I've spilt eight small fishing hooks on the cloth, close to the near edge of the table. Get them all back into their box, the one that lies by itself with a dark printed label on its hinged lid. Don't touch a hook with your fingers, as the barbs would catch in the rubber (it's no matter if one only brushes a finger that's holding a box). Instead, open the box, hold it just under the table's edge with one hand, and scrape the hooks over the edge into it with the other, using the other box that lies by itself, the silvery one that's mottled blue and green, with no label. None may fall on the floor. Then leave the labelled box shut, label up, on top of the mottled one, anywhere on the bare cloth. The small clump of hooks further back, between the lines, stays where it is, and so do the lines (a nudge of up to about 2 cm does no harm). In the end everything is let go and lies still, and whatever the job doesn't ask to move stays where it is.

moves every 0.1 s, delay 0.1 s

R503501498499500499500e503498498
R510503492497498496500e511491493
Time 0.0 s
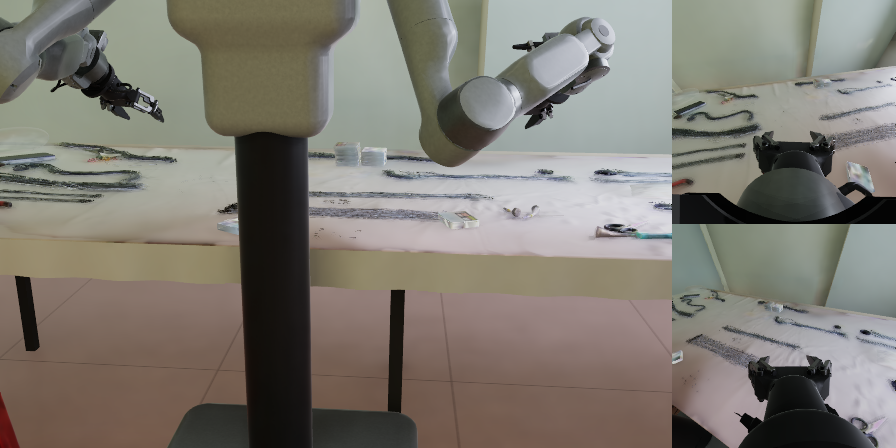C518 R589563622477560577595498530090e544540501 L391561641527558576594501466090e380517497

R522504485494496491500e522480485
R533504478491495486500e534469479
R540503475488492483500e543457477
R544501474485488481500e552446479
R546497479484485479500e559436485
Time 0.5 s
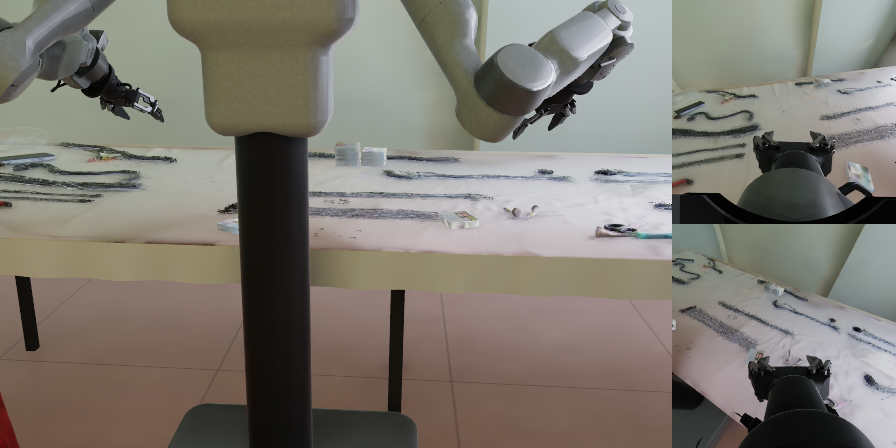C518 R602564613483573566590484541090e557527495 L391561641527558576594501466090e380517497

R543494487484481478500e562428494
R536494497484477479500e563423507
R526497509483474481500e563423522
R513503519483471484500e560427538
R498512528484469488500e555434552
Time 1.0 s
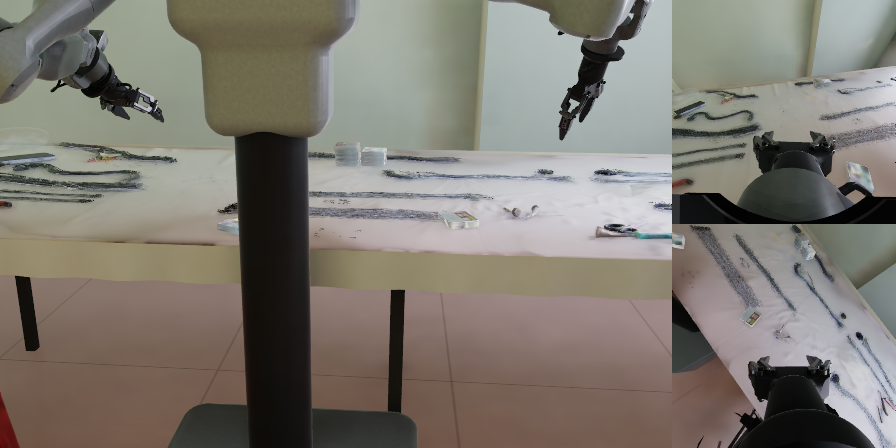C518 R620562611493591541559471575090e585494497 L391561641527558576594501466090e380517497

R482524532485468492500e548446564
R466536533486467496500e541460572
R452546529486468500500e533475576
R442553522487471504500e525489576
R435556514489473507500e517501571
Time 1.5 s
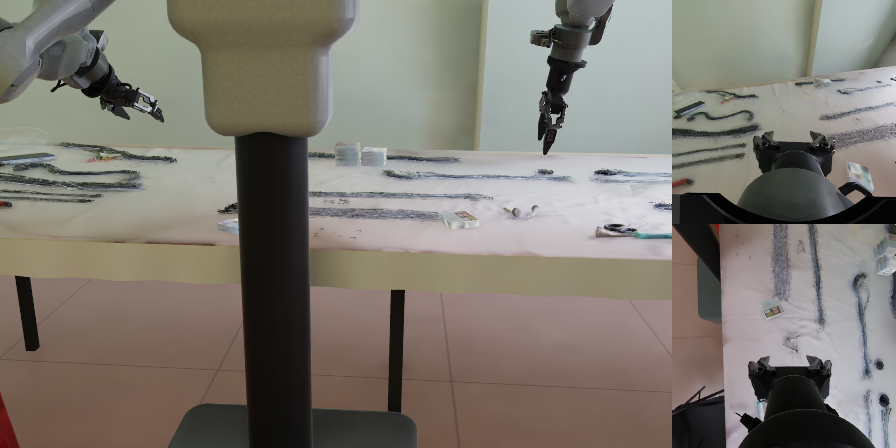C518 R607576626487598514508487599090e606473527 L391561641527558576594501466090e380517497

R433555504490476508500e510510563
R436549497491480509500e505516553
R444541493492485508500e501517542
R457530493494490506500e500515530
R472518495497493504500e499511517
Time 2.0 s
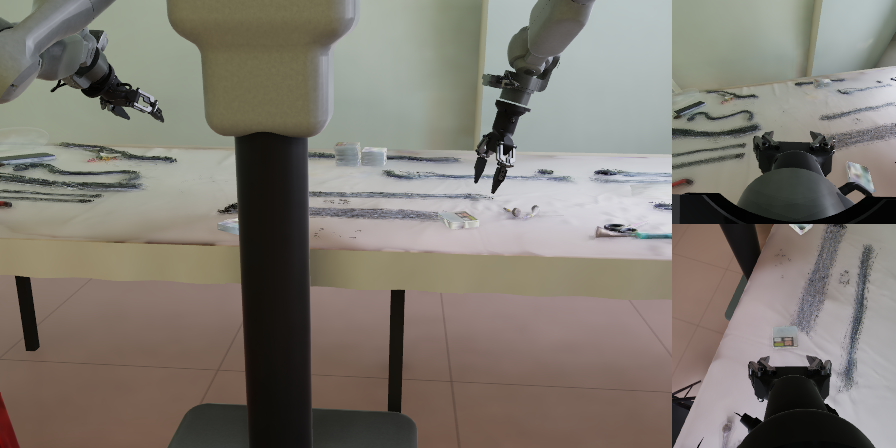C518 R578599627473596493474500597090e610477553 L391561641527558576594501466090e380517497

R488508498499497502500e499505507
R498503499
hold
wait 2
L505503498500507500500
L509507497500514501500
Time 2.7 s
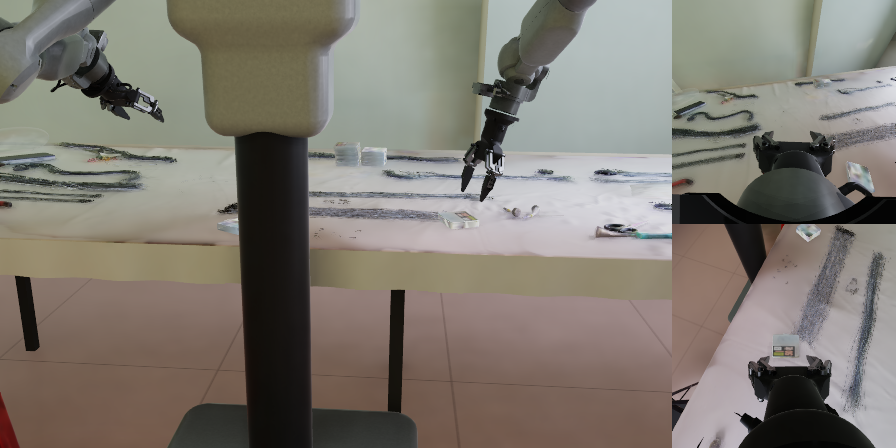C518 R573602626471595490470501595090e610479557 L392561641529558576593500464090e378516497

L508512495499517502500
L508512495499517501500e463481515
L508512495499517501500e463482518
L510514493498518501500
L510514493498518501500
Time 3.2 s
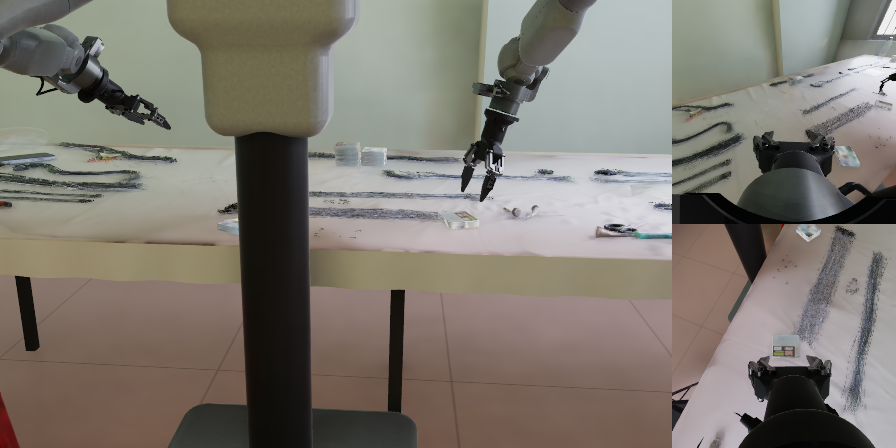C518 R573602626471595490470501595090e610479557 L399565639552559562576502434090e362509506

L509513495499518501500
L510513496499518501500
L510513496499518502500
L511513495499518502500
L511513495500518501500
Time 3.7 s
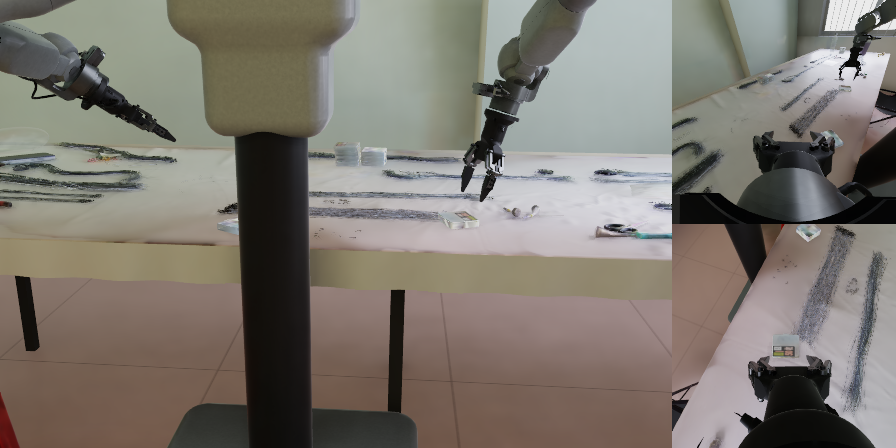C518 R573602626471595490470501595090e610479557 L405571637567561543552502415090e349506518

L511514495500518501500
L511515495499517501500
L512515495499518501500
L512515494499518501500
L512515494499518501500
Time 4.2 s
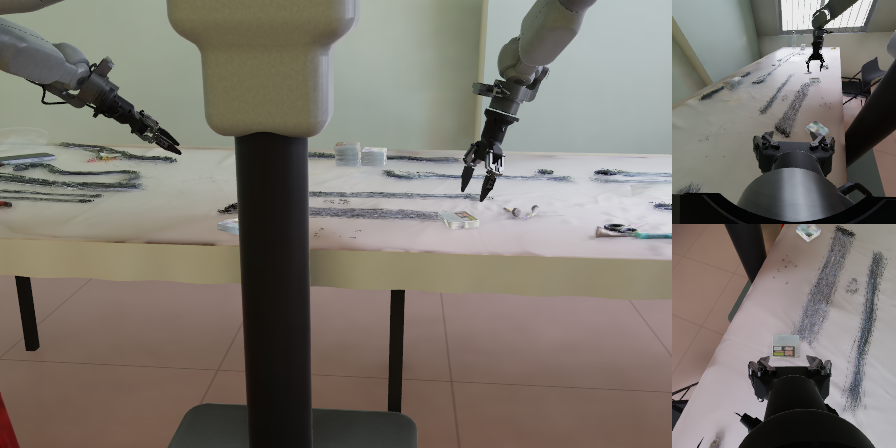C518 R573602626471595490470501595090e610479557 L413578633577562516518502402090e339503539

L513516494499518501500
L513516494499518501500
L513517494499518501500
L513518494500518501500
L515518495500518501500
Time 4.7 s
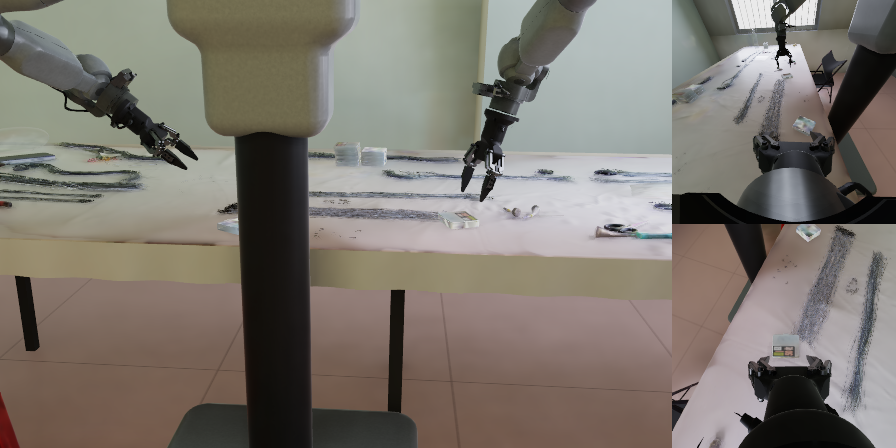C518 R573602626471595490470501595090e610479557 L420585630577563491488501401090e335504557

L517518495500518501500
L518517497500517500500
L511510499500510500500e506509523
L509510499500509500500e503501523
L506512496500511501500
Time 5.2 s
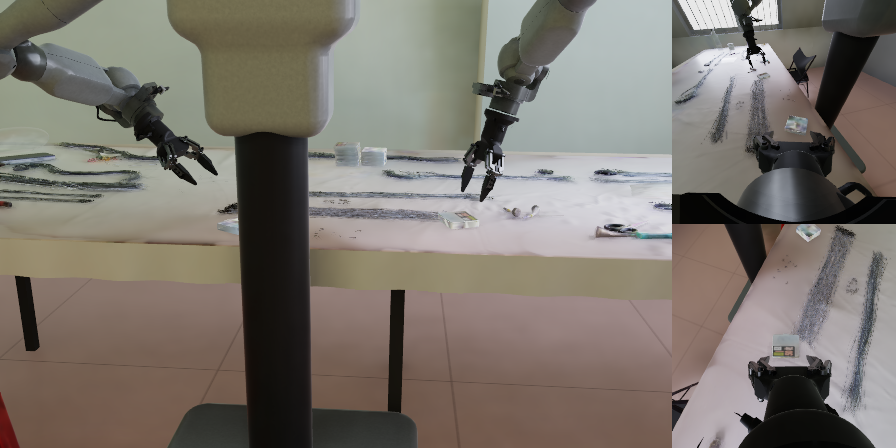C518 R573602626471595490470500595090e610479557 L427593627571564471462501408090e342517569

L511512496500510500500
L506507499500506501500e503500517
L505506500500505501500e500494519
L503506499500506501500
L504506498499505500500
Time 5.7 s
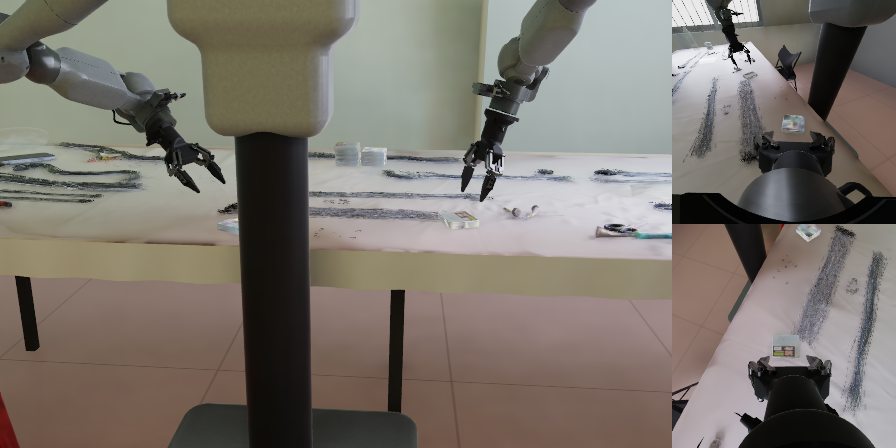C518 R573602626471595490470500595090e610479557 L431597625566565461449500414090e344518577

L504505499500504500500
L503505499500504500500e499493515
L504505499500504500500e498490518
L501505499500504501500
L501503499500503501500
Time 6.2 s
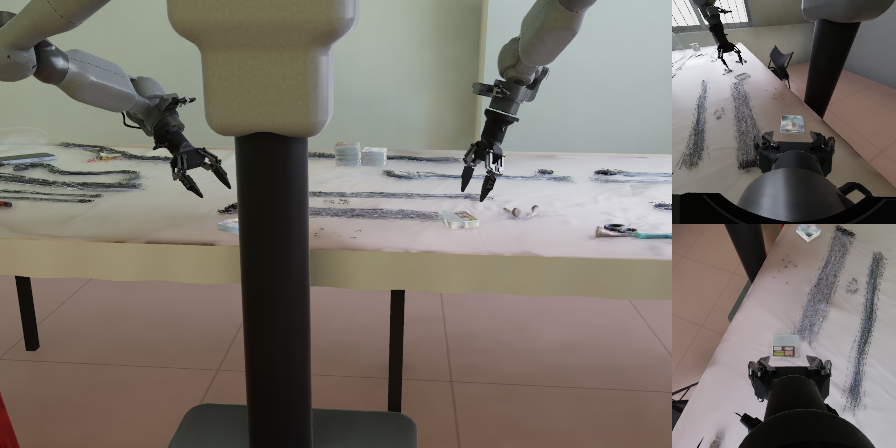C518 R573602626471595490470500595090e610479557 L433599624562564455442500419090e345518583

hold
Le498495506
Le498494505
hold
hold
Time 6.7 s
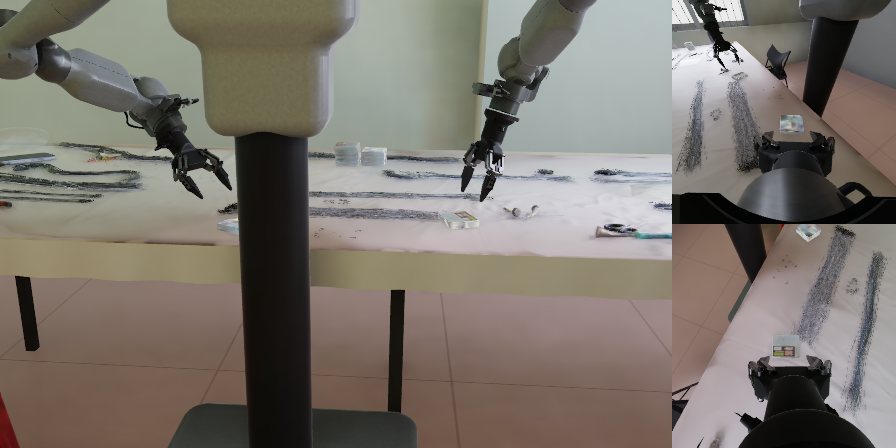C518 R573602626471595490470500595090e610479557 L433600624561565454441499419090e345517585

hold
hold
hold
hold
hold
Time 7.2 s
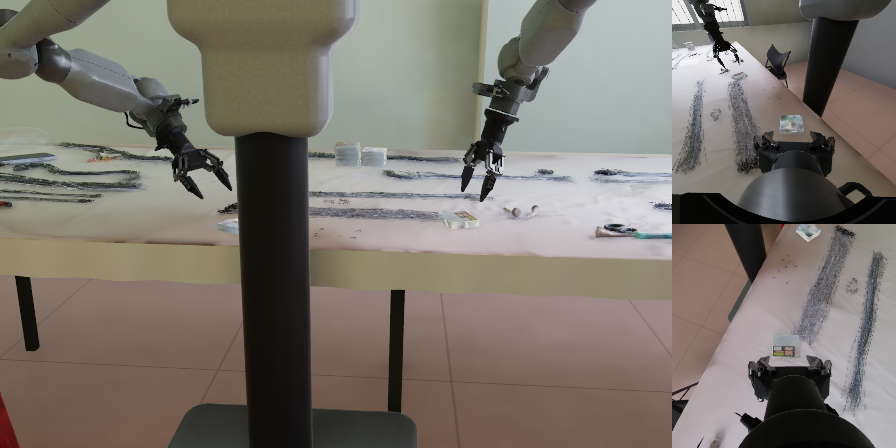C518 R573602626471595490470500595090e610479557 L433600624561565454441499419090e345517586

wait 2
Le496489509
Le493477517
L498501500e493472522
Le494470524
L499499502e495467525
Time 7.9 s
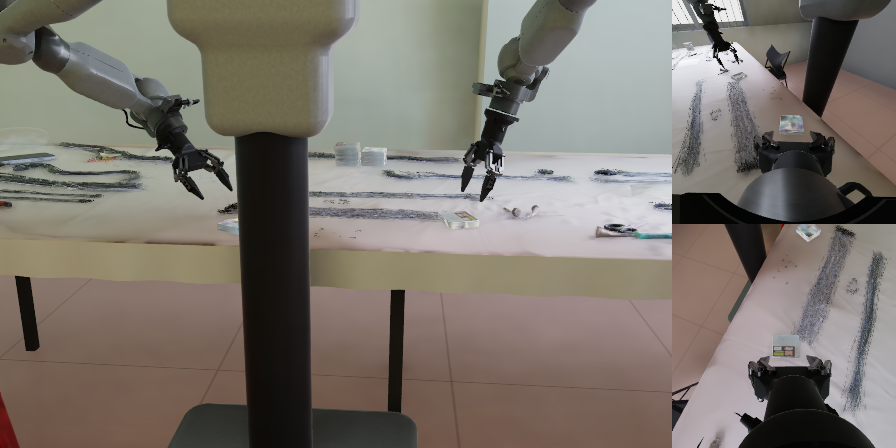C518 R573602626471595490470500595090e610479557 L434600623561564453440499420090e343510591

L497497506e496464527
L497497507e498461528
L497498505e501458532
L497499503e504452538
L496499502e508447543
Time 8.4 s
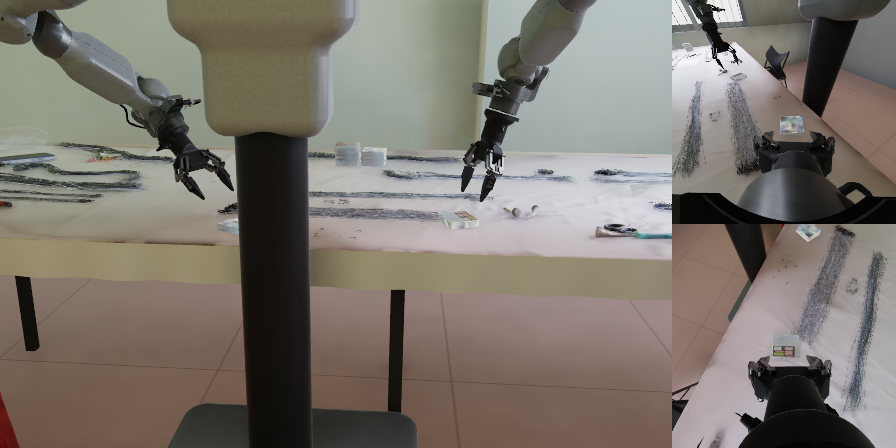C518 R573602626471595490470500595090e610479557 L434600623561564454440499420090e343501599

L495500502e512445546
L493500502e511452539
L490500503e508459530
L488500504e506466522
L488500504500497502500
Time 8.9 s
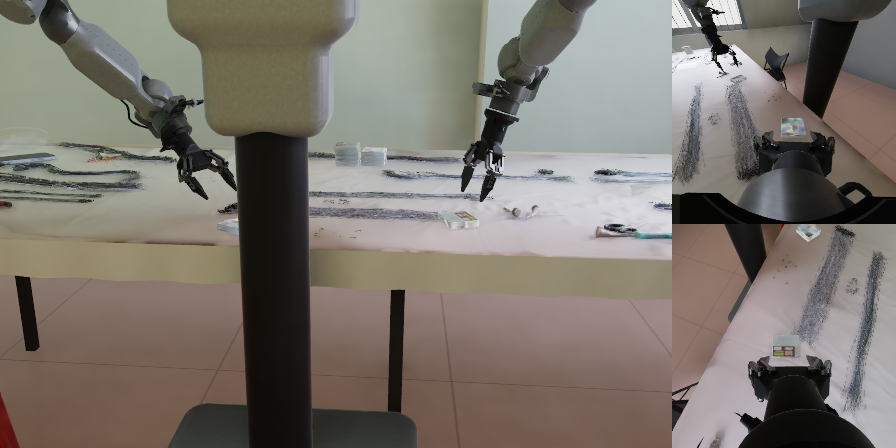C518 R573602626471595490470500595090e610479557 L436600623561564453439500421090e345492608

L489500504
L492500504
L492499505
L492500505
L492500505
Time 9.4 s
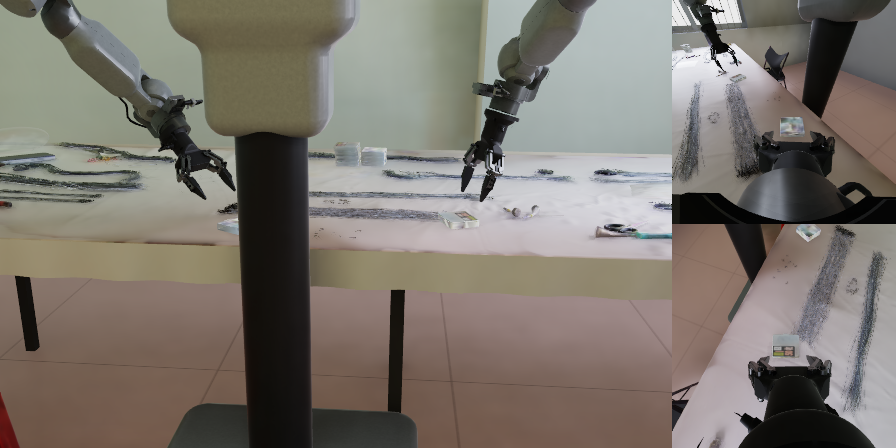C518 R573602626471595490470500595090e610479557 L435600623561564453439500420090e345489610

L492502500
L494502498
L496501498
hold
hold
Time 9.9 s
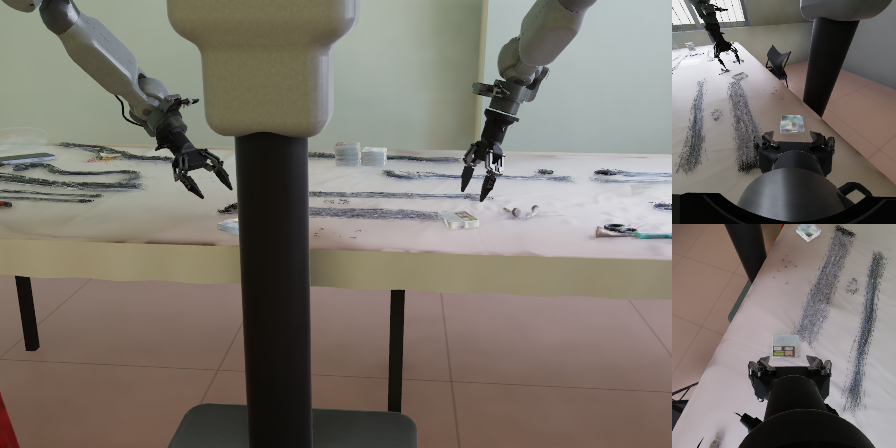C518 R573602626471595490470500595090e610479557 L433600624561565454441499419090e345487611

hold
hold
R499507499 L506507495
R499514498500501500500 L511514491
R499520495 L514520485
R499520494499502500500 L513520485499502500500
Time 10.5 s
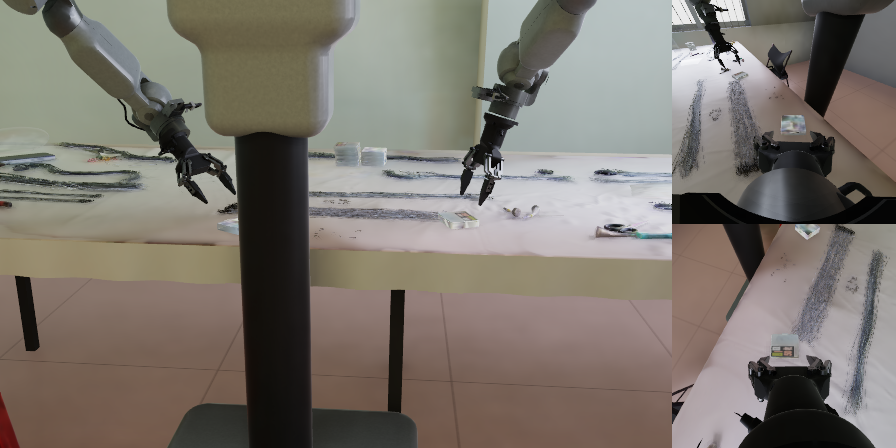C518 R573606626470595491471500596090e609480558 L437604622562564455441500419090e347489612

R499514495 L508514490
R499510495 L505511493
R499509497 L505511494
R500509497 L506511492
R500508497 L504510494
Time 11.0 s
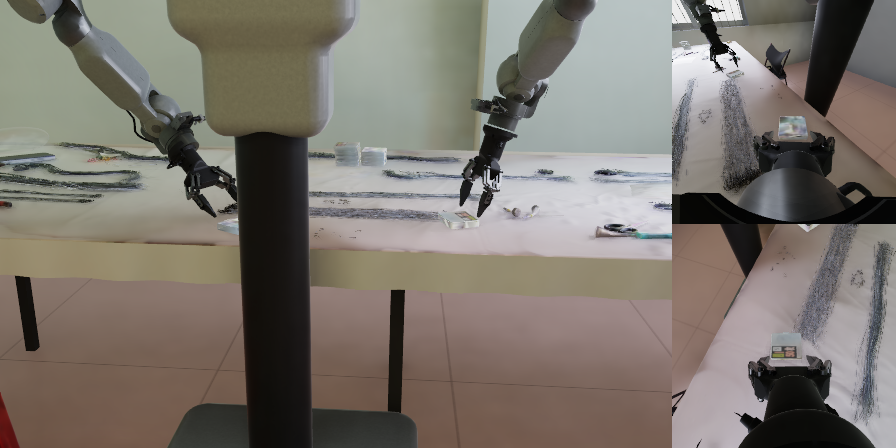C518 R572611625470595491473500596090e609482560 L441610618561564454440500420090e350493615

R500506497 L502508495
R499506497 L502507496
R500505498 L502506496
R500505498 L502505496
R500505498500501500500 L501505496
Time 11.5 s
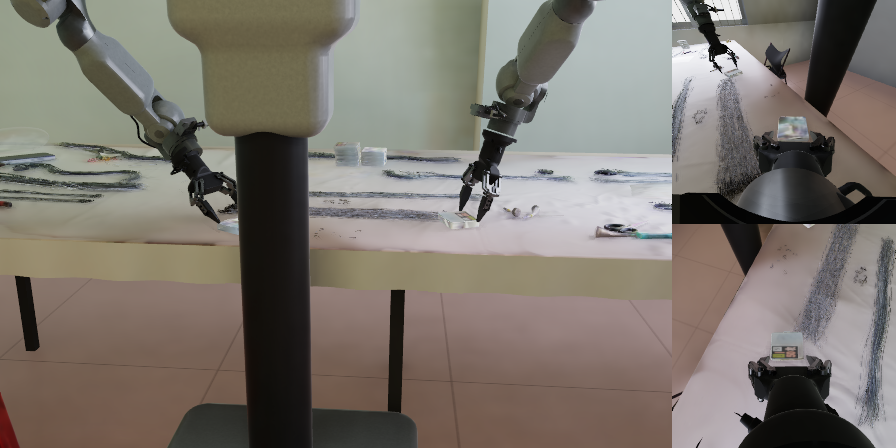C518 R572613625470595491473500596090e609482561 L443612617561564454440499420090e351495616

R500505497 L502506496
R500504497 L502505497e500506497
R500502498499500500491 L500503498500500501491e499505497
R500501498499500500491 L499502500500500500491
R500501498499500500482 L499501499500500500482
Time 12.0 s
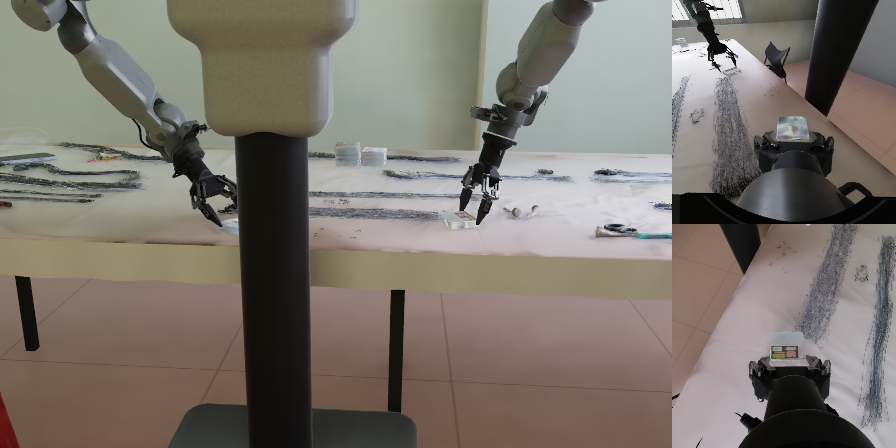C518 R572615625470595492473500596085e609483561 L444613616561564454440499420085e351496615

R500501498500500500483 L499501499500500500482
R500501499500500500487 L500501499500500501486
R500501499500500500491 L500501499500501500488
R500501499500500500491 L500501499500501500491
R500501499500500500491 L499501500500500500491
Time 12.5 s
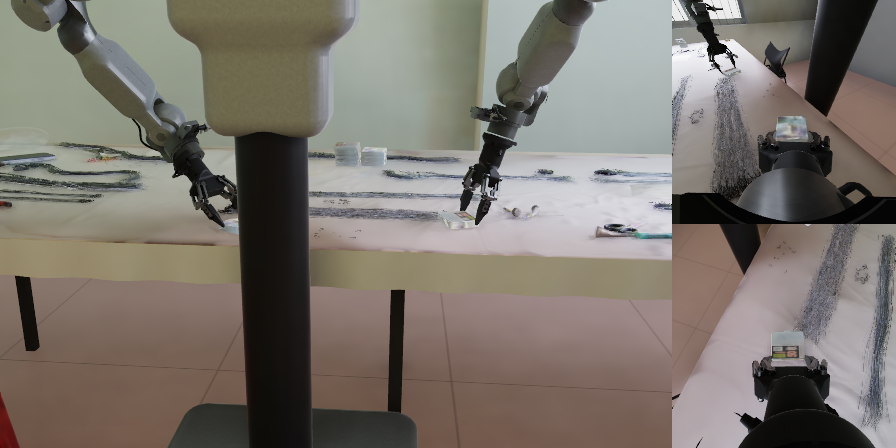C518 R572615625470595492473500596078e609483561 L444613615561564453440499420076e351496615

hold
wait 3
R499487499 L500487500
R497474499 L501474500500499501490
R487467502501503500490 L517463502502495502490
R477468504502505500490 L532460502503492503490
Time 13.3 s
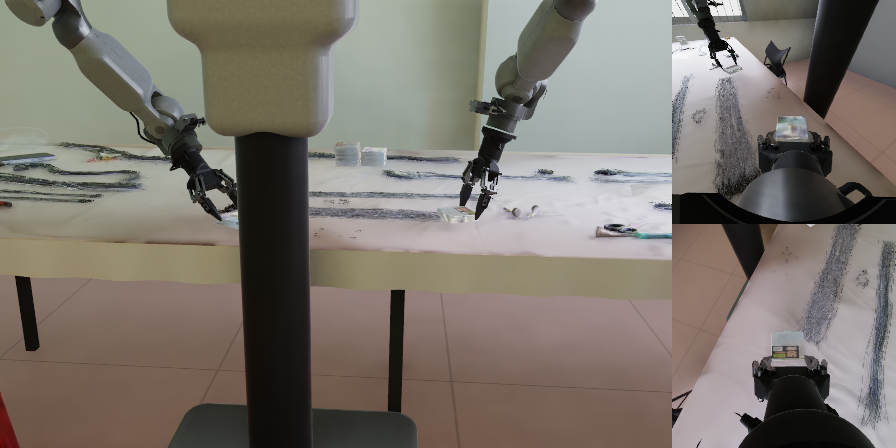C518 R570608623470595491475501597078e609481558 L444607616560567457444497417076e349493614

R469476500501505500490 L540468500502491503490
R469484500501505500490 L541479501502490504490
R473490500501504501490 L533487499502492503490
R473490501501504501490 L534486498503492503490
R471490500501505500490 L536487501503490505490
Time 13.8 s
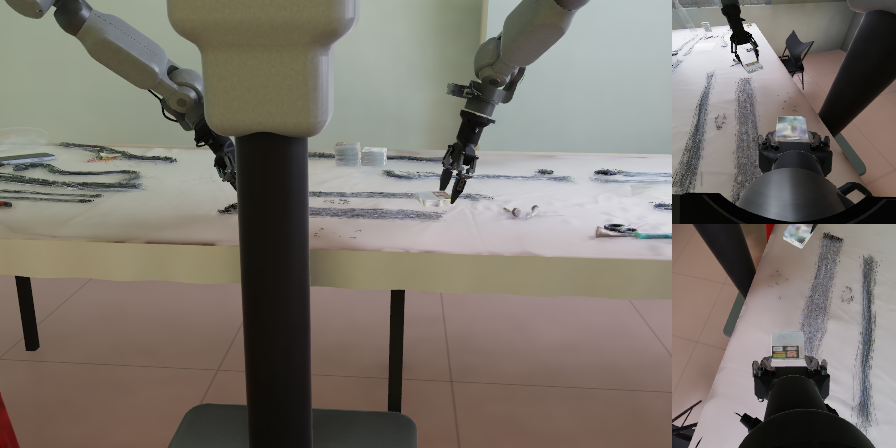C518 R557602622470595493483501599078e610478555 L459599618560574470459497409076e348490614

R473490501501504501490 L535486497501493503490
R473490500501504501490 L534488497501492503490
R471490501501505500490 L535490500502490505490
R471491500501504501490 L534488496502493503490
R473492501501503501490 L534489497502493503490
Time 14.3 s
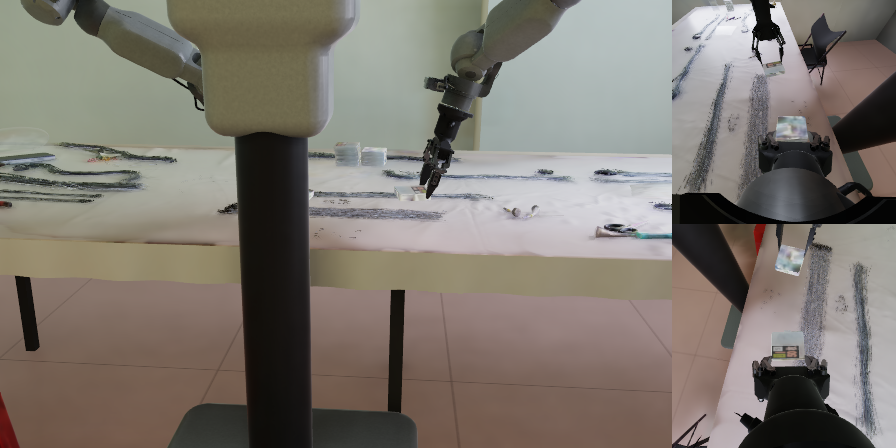C518 R544598620470595496493501600078e610479555 L474595620557581484476497403076e355494621

R475492500501504500490 L535491498501491504490
R474491500501503501490 L539489497501492503490e534508526
R484494500 L537492497501493503490e540500530
R494497502 L532494499502495504490
R499499503 L527496500501496503490
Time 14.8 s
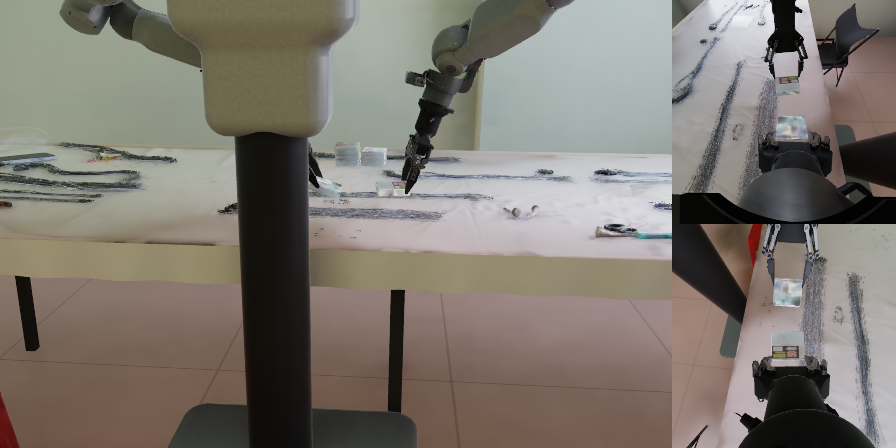C518 R535595619469595498497501600078e610480557 L491592620552585495492498400076e370498632

R499498503 L521497502501496503490e535485523
R499498503 L512498502501497502490e525483517
R500499502 L511497501
L511499501500499501490
L512498501500498501490e521488511
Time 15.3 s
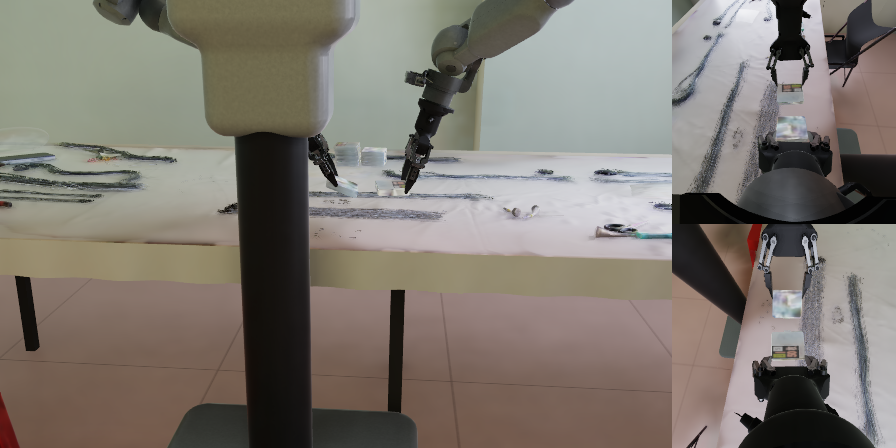C518 R535595620469595499498501600078e610480557 L499592620549587498498499400076e384494641

L510498500e522482512
L507498502
L505499502500499501490
L506499501e517483508
L507498500e521478510
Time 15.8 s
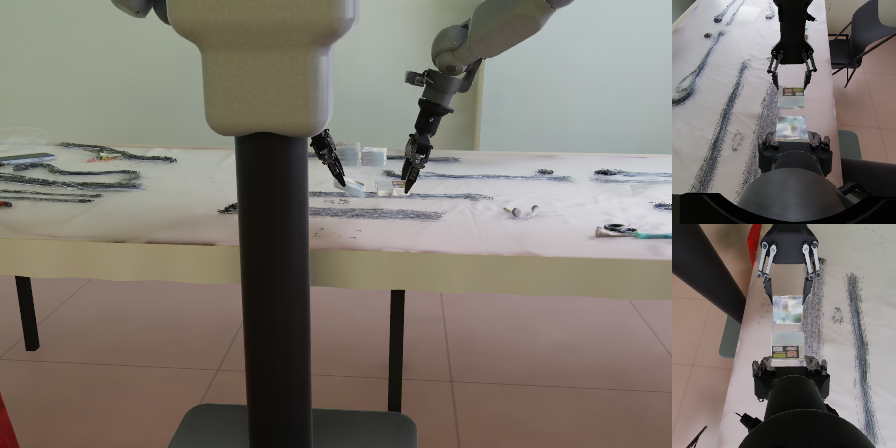C518 R535595620469595499497501600078e610480557 L503592620547588499500499400076e391490644

L505498503501500501490
L503499502
L503499501e511487504
L502498500e509487504
L501498502
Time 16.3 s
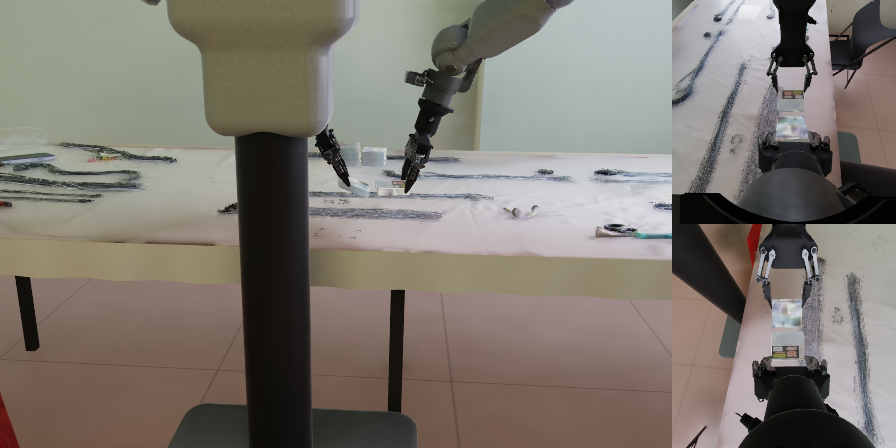C518 R535595620469595499497500600078e610480557 L505592620547588499501499400076e397484647

hold
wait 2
R497500500500501500504
R493501499
R491501498500501500500
R490502496499502500500
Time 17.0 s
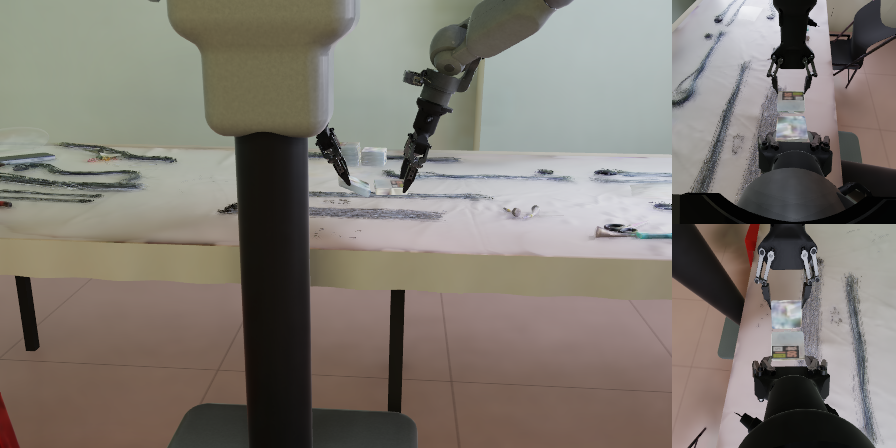C518 R533595621469595500499500600078e609480558 L505591620547588500501499400076e398482648

R494506496
R496510496
R497514496
R496516496
R493519496
